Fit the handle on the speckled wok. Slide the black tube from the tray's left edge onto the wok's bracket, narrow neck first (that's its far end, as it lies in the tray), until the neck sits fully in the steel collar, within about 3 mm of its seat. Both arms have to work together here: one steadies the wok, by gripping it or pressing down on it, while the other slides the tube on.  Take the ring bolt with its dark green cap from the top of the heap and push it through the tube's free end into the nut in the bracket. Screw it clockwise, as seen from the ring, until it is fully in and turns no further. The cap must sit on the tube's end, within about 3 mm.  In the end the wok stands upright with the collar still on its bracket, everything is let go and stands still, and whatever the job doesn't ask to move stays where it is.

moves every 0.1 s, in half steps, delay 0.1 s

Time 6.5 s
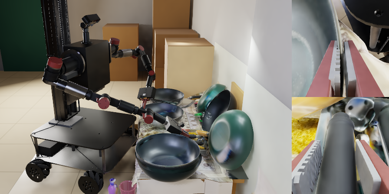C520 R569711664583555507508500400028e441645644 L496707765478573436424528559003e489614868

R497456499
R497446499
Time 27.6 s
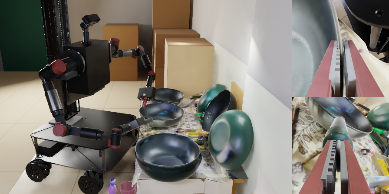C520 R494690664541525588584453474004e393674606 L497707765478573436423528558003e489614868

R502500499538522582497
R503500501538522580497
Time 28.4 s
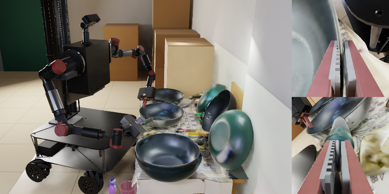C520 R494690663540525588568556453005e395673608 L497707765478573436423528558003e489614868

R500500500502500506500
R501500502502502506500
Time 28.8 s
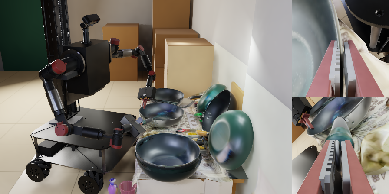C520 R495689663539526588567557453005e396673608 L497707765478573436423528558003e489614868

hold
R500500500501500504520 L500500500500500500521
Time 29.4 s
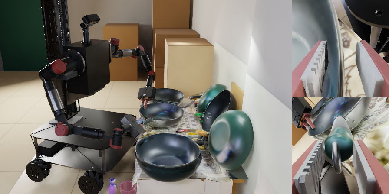C520 R494690663539526588564561454024e396673608 L497707765478573436424528558023e489614868

hold
hold
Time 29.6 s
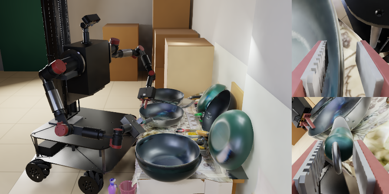C520 R494690663539526588565561454024e396673608 L497707765478573436424528558023e489614868

R497498491 L502492506
R492494484 L504484511
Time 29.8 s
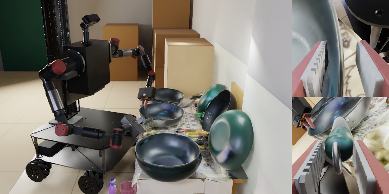C520 R494690664539525589565560454024e396673608 L497707766478573436423528558023e488614869

R486486469500500500510 L507470519500500500510
R482478457500502500510 L509456524500500500510
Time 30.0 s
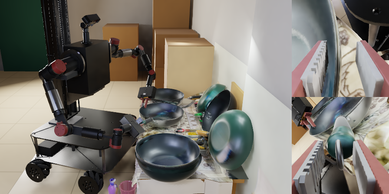C520 R493689662539525589565560454027e395673607 L497706768478574436423527558026e487613870

R483458459500502500509 L510444528500500500509
R484442463500500500505 L511436530500500500505
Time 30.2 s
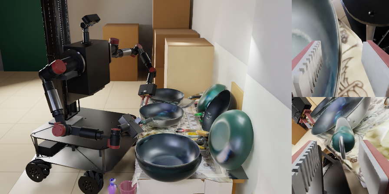C520 R491686657539525589565561454035e393673604 L498700770478574436423527558034e484611872

R489454474 L510450522
R494468483 L507466514
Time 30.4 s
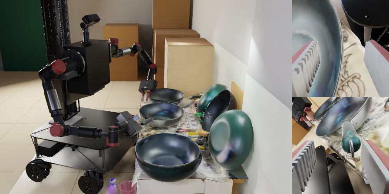C520 R490679654539525588565561454038e392672602 L499694773478573436423527558037e481609875

R497484491 L505482507
R499496498 L503496501
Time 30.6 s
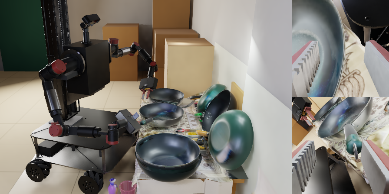C520 R489677652539525589565561454038e392672601 L500691775478573436423527558037e479608876

hold
hold
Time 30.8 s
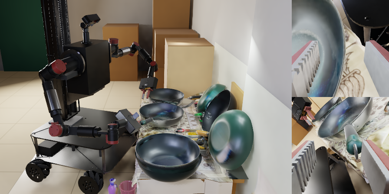C520 R489677652539525589565561454038e392671600 L500690775478573436423527558037e479608876

hold
hold
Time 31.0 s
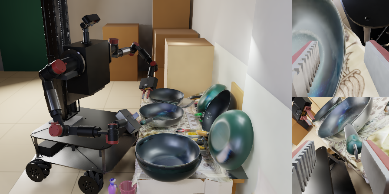C520 R489677652539525589565561454038e392671600 L500690775478573436423527558037e479608876

hold
hold
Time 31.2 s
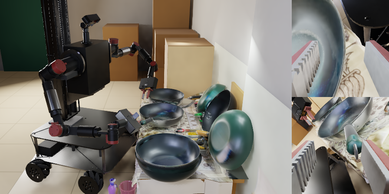C520 R489677652539525589565561454038e392671600 L500690775478573436423527558037e479608876

hold
hold
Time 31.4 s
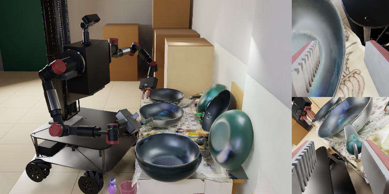C520 R489677652539525589565561454038e392671600 L500690775478573436423527558037e479608876

hold
hold
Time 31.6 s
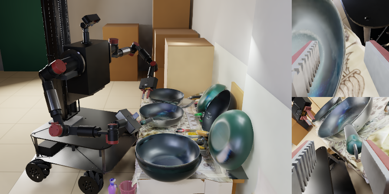C520 R489677652539525589565561454038e392671600 L500690775478573436423527558037e479608876

hold
hold
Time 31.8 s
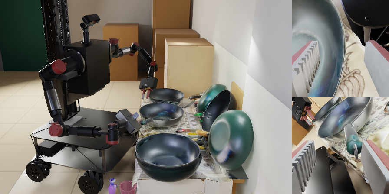C520 R489677652539525589565561454038e392671600 L500690775478573436423527558037e479608876

done
